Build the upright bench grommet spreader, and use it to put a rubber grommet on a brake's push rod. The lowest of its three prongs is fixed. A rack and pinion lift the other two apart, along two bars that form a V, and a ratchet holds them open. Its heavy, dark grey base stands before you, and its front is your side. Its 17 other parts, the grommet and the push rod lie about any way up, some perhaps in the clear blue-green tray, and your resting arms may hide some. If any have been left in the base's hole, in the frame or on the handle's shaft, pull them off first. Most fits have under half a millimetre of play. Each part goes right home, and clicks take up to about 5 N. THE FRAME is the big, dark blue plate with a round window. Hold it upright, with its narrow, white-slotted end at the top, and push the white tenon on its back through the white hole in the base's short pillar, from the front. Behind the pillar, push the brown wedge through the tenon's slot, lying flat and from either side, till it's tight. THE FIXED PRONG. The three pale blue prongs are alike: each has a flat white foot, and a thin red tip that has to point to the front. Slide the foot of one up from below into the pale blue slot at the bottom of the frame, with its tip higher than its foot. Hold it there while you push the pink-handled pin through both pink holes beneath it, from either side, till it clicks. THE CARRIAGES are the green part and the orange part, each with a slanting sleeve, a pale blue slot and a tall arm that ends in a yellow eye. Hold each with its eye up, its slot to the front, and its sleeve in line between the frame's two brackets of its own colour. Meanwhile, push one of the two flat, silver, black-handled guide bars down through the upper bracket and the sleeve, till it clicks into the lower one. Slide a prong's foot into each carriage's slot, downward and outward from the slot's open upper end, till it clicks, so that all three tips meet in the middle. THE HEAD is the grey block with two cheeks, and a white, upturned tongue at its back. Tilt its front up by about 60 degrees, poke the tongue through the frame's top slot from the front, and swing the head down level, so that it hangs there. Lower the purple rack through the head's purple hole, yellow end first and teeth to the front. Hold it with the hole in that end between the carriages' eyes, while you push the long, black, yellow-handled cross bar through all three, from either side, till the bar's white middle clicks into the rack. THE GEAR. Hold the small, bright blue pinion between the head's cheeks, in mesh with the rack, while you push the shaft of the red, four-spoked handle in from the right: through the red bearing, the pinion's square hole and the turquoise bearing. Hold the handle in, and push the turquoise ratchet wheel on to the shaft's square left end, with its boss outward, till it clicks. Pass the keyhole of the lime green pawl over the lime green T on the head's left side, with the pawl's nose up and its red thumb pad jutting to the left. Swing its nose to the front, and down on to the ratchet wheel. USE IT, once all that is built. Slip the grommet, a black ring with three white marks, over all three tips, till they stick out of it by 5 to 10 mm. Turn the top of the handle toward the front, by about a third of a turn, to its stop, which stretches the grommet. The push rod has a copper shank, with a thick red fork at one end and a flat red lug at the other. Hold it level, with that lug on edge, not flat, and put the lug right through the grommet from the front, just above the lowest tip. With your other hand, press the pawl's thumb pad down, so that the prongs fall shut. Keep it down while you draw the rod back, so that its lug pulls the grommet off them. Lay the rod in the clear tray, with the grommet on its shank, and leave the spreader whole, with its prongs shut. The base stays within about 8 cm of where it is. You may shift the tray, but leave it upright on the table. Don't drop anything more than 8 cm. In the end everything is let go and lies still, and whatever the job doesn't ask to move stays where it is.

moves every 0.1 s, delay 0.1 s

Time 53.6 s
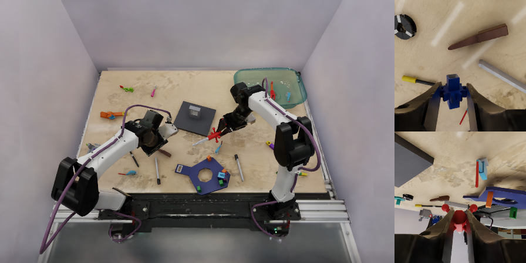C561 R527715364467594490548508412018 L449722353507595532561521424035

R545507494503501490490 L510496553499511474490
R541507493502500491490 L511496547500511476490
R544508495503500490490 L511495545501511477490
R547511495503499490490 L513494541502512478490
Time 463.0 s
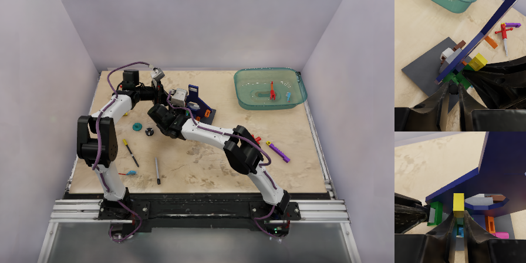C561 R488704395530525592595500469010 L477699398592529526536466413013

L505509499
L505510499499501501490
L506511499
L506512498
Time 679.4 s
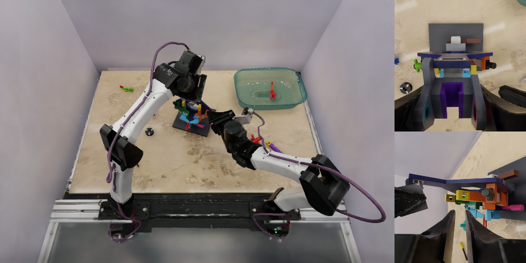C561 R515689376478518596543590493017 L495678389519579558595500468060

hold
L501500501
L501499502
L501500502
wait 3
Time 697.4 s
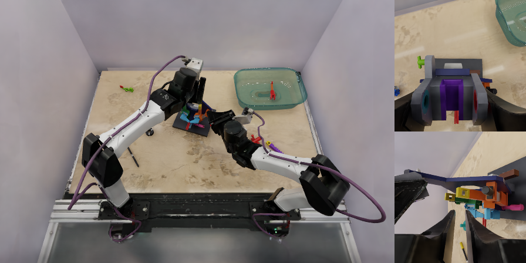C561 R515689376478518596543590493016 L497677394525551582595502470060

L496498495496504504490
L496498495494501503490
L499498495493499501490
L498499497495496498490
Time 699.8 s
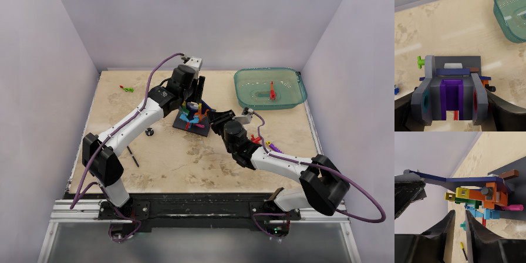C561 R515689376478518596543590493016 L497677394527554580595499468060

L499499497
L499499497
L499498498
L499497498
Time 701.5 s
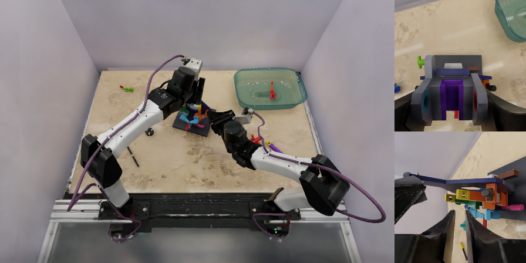C561 R515689376478518596543590493016 L496677393526553581595500469060

L502501501503500499490
L502501501504500499490
L501500501504500499490
L500499501504500499490
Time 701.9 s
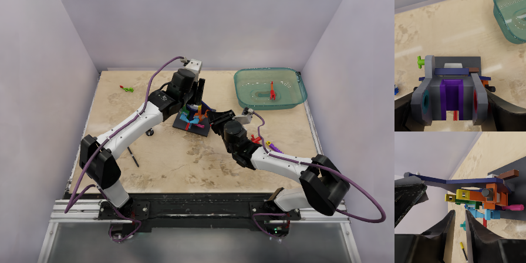C561 R515689376478518596543590493016 L497677393527551582595500469060

L500500501503500500490
L500500501503500500490
L500500501503500500490
L499501500504500500490
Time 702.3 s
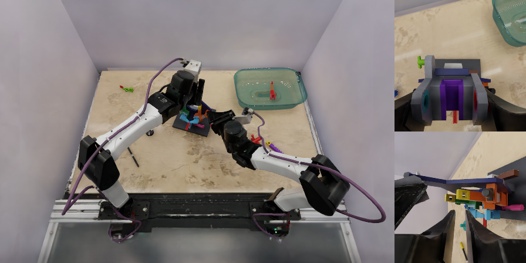C561 R515689376478518596543590493016 L497677393528548583595499469060

L499501500504500500490
L499501500503500500490
L500501500503500500490
L500501501
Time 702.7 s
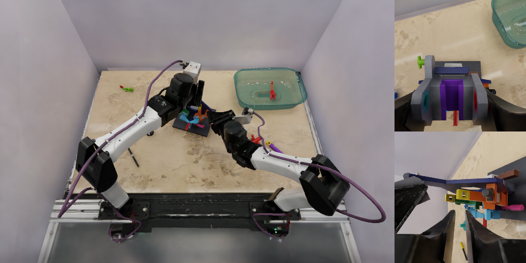C561 R515689376478518596543590493016 L497677393528545585595500468060

L499502500503500500490
L499502500
L499502500503500499490
hold
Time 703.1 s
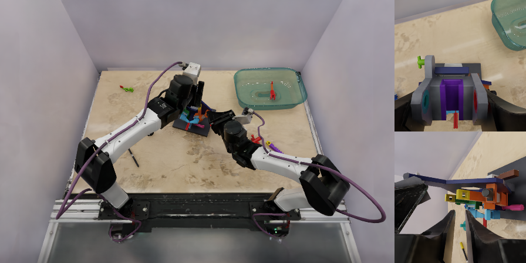C561 R515689376478518596543590493016 L497677393529543586595500468060

L500502501503499499490
hold
L500502501503499500490
L500502500503500500490
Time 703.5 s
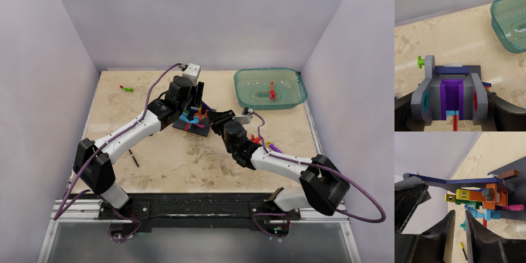C561 R515689376478518596543590493016 L497677393529540587595500469060

hold
L499502500503500499490
hold
L500502500503500499490
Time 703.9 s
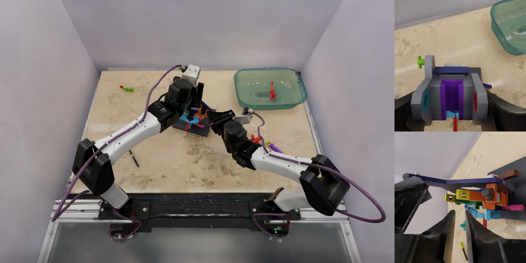C561 R515689376478518596543590493016 L497677393529537588595500469060

hold
L500502501503500500490
hold
L500502500503500499490
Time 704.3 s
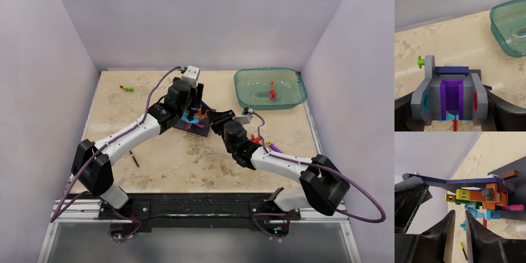C561 R515689376478518596543590493016 L497678393529534589595500469060

hold
L500502500503500499490
hold
L500502501503500500490
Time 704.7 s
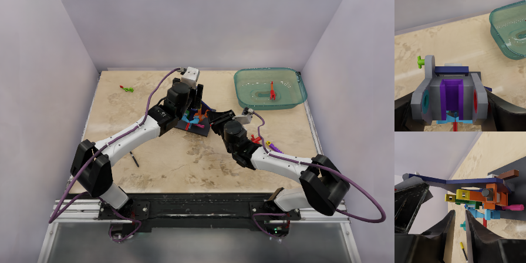C561 R515689376478518596543590493016 L497678393530531590595500469060

hold
L500502500503500499490
hold
L500502500503500499490
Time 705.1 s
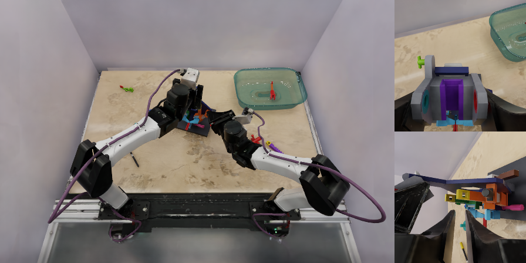C561 R515689376478518596543590493016 L497678393530529591595500469060

hold
L500502500503500499490
hold
L500502500503500499490
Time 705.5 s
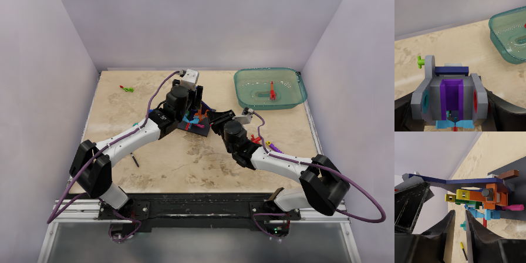C561 R515689376478518596543590493016 L497678393530526592595500469060

hold
hold
hold
hold
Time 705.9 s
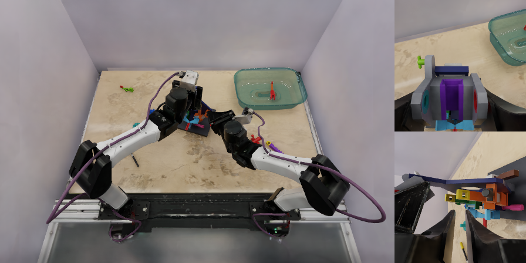C561 R515689376478518596543590493016 L497678393530524592595500469060

hold
hold
hold
hold
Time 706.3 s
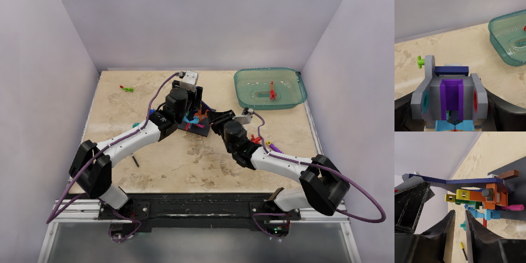C561 R515689376478518596543590493016 L497678393530523592595500469060

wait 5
L500501500501500500490
hold
L500501500502500500490
L500502500502500500490
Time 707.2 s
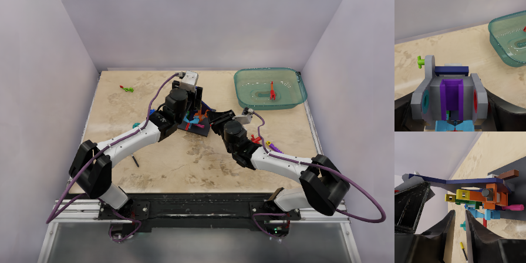C561 R515689376478518596543590493016 L497678393530522593595500469060

L500501500503500499490
hold
L500501501503500499490
hold
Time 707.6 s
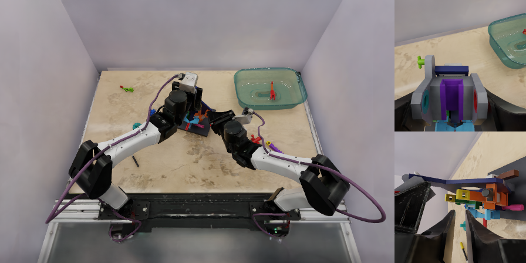C561 R515689376478518596543590493016 L497678393531519593595500469060

L500501501503500499490
hold
L500501500503500500490
L500501500
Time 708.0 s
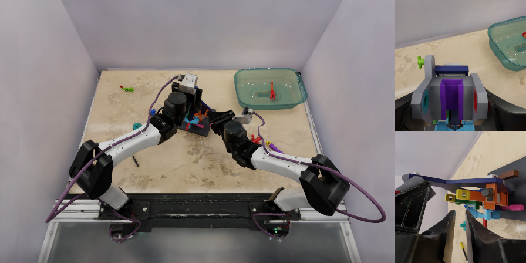C561 R515689376478518596543590493016 L497678394531516594595500469060

L500501500503500499490
L500501501
L500501501503500499490
hold
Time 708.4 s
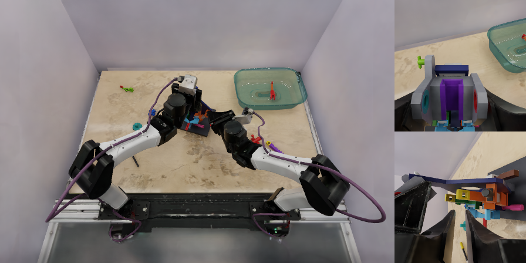C561 R515689376478518596543590493016 L497678393531514594595500469060

L500501501503500499490
hold
L501501501503500499490
L501501502
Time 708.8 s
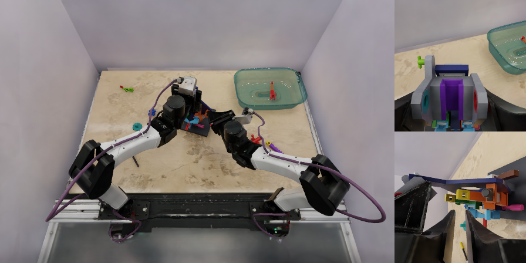C561 R515689376478518596543590493016 L497678393531511594595500469060

L501501502503500499490
L501501502503500499490
L501501502503500499490
L501501502503500499490
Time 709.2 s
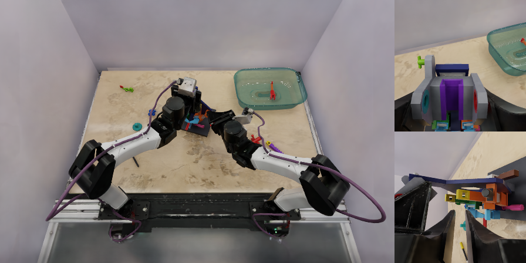C561 R515689376478518596543590493016 L497678393531509595595500469060

L501501503503500499490
L502501503503500499490
L502501503503500499490
L502503502503500499490
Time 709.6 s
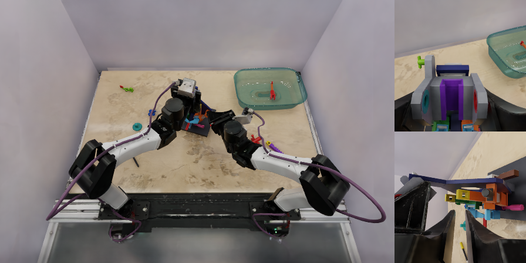C561 R515689376478518596543590493016 L497677394532506595595500468060

L501504501
L501503501503500500490
hold
L500501500503500499490
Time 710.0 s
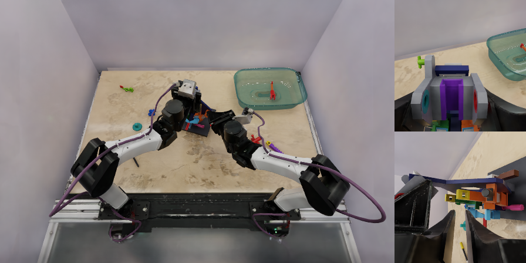C561 R515689376478518596543590493016 L497678394531503595595500469060

hold
L500501500502500499490
L500501500502500499490
L501501500
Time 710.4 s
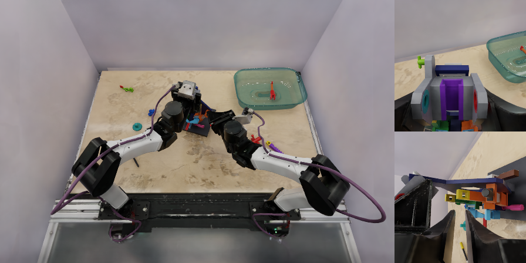C561 R515689376478518596543590493016 L497678394531500595595500469060

L501502500502500500490
L501501500503500500490
L500501500503500499490
L500500500503500499490
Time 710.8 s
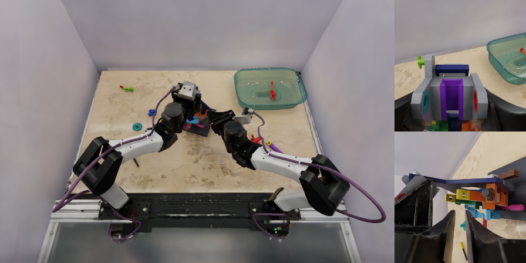C561 R515689376478518596543590493016 L497678394531497595595500469060

hold
hold
hold
hold
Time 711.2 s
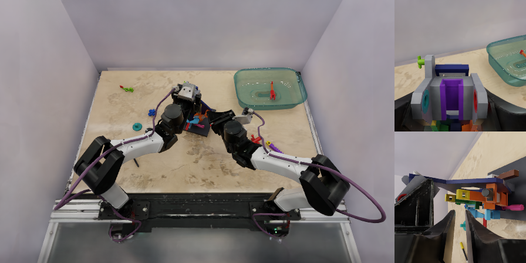C561 R515689376478518596543590493016 L497678394531495595595500469060

hold
hold
L500501500502500500490
L500501501503500499490
L500502501503500499490
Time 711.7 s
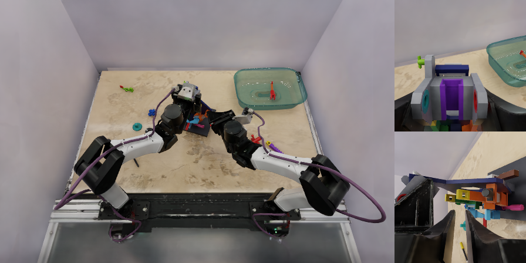C561 R515689376478518596543590493016 L497678394531494595595500469060

L501500501504501499490
L501501500504501499490
L500501500504501499490
L501500500504501499490
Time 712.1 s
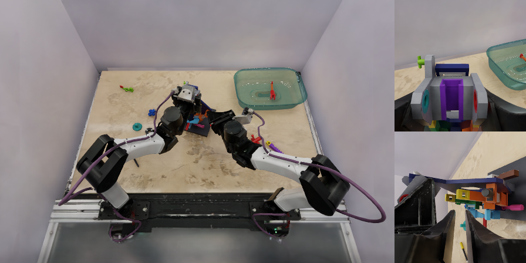C561 R515689376478518596543590493016 L497679394531490595595500469060

L501501501503501499490
L501501501503501499490
L501501500503501499490
L501501500504501500490
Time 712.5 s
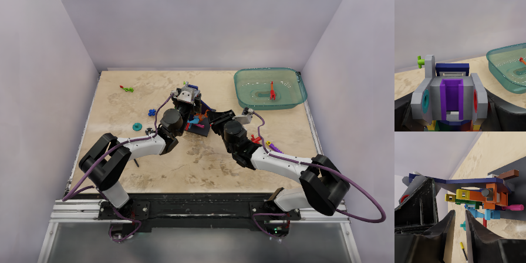C561 R515689376478518596543590493016 L497679395530486594595499469060

L501500501504501500490
L501500501504501500490
L501501501504501499490
L501501500504501499490
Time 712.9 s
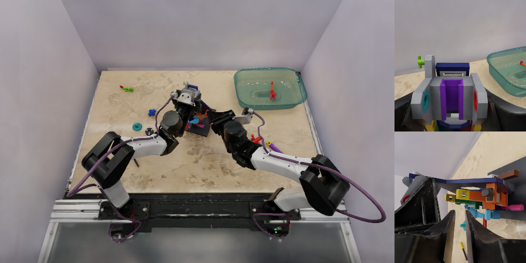C561 R515689376478518596543590493016 L497679395530482594595500470060

L501501500504501499490
L501501500504501500490
L501501501504501500490
L501501501504501500490
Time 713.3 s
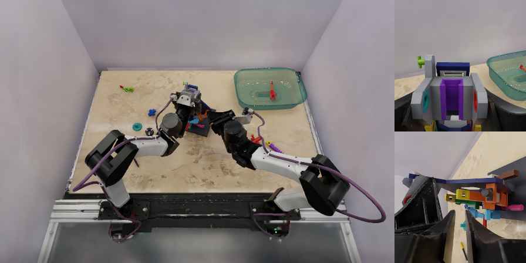C561 R515689376478518596543590493016 L497679395529477593595499470060

L501501501503501500490
L501501501503501500490
L501501501504502500490
L501501501504502500490
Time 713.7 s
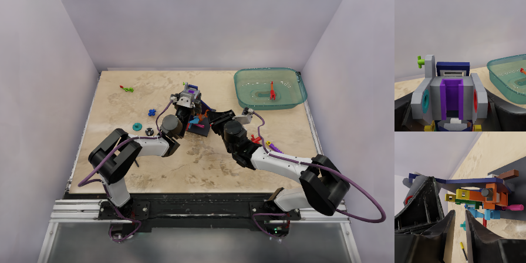C561 R515689376478518596543590493016 L497679395529474592595499470060

L500501501504502500490
L500501501504502501490
L500501501504502501490
L500501502504502501490
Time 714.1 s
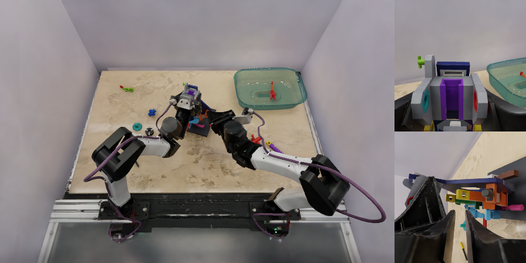C561 R515689376478518596543590493016 L497679395528470591595499470060

L499501502504502501490
L499502502504502501490
L500503502504503501490
L501503502503503502490
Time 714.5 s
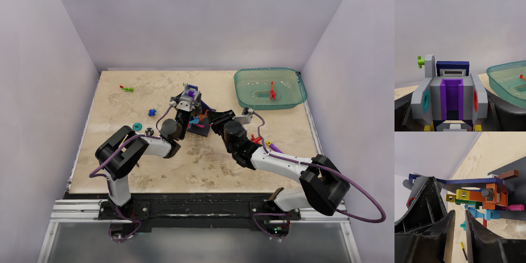C561 R515689376478518596543590493016 L497679395528466590595499470060

L501502502502503502490
L500503502500503502490
L500502502500503502490
L500503502500503502490
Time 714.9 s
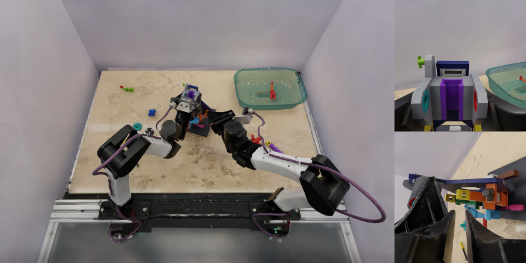C561 R515689376478518596543590493016 L497679395529464589595499469060

L500502502
L500502502
L500502501
L500502501
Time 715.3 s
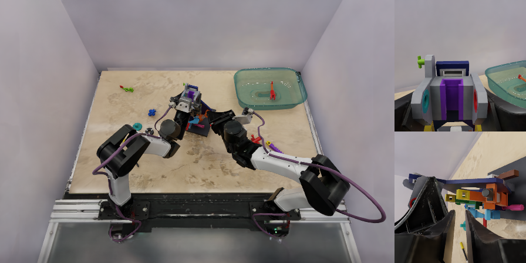C561 R515689376478518596543590493016 L497679395531464588594501467060

L500502501
L500502501
L500502501
L500502501
L500502502
L500502502
L501502502
L501502502
L501502502
L501502502
L501502502
L500502502
L500502502
L500502502
L500502502
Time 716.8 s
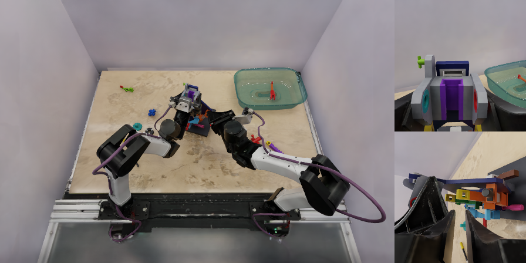C561 R515689376478518596543590493016 L497679395532464588594501466060

hold
hold
hold
hold
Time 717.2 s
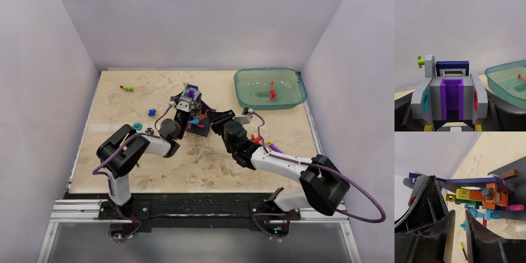C561 R515689376478518596543590493016 L498679396532464588594501466060

hold
hold
hold
hold
L501501501
L501501501
L501501501
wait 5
L500501500500500500514
L500501500500500500511
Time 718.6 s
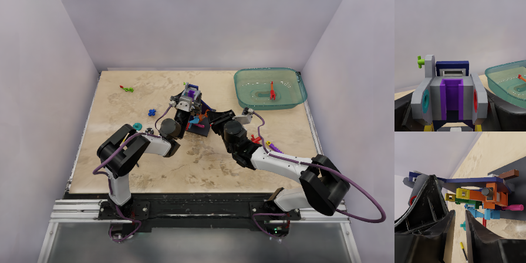C561 R515689376478518596543590493016 L498679396532464588594501467060

L500501500500500500511
L499495499
L498486497504500497500
L498485497504500497500
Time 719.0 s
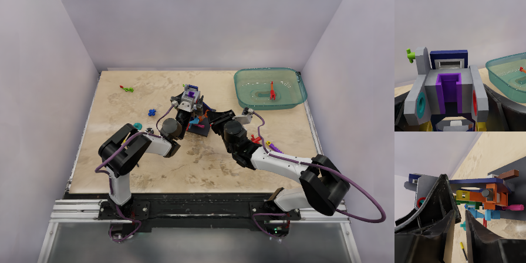C561 R515689376478518596543590493016 L498683397533469589594503466071

L496488492504500497500
L494490486504500497500
L493493481504500497500
L493496480503500498500
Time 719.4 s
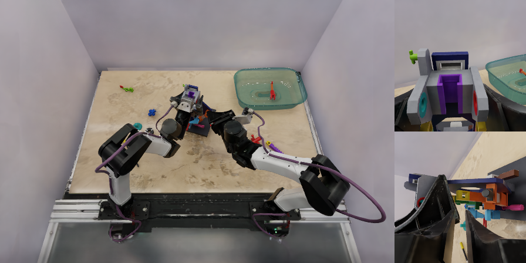C561 R515689376478518596543590493016 L498683396532468589594502467071

L494493480503500498500
L497488483504500497500
L498487483505501496500
L497488484505500496500
